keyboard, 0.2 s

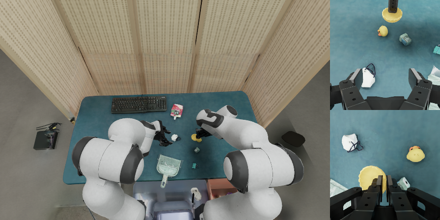R 229 1065 523, -37 93 0, 93 37 3, 6. L 39 1060 511, 73 67 11, 16 -1 -99, 65. Camera 1193, 1 82 57, 100 -1 0

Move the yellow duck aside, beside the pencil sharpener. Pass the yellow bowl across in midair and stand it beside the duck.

R> d29 f4 w1 x6 L> r1 s1 q2 x1
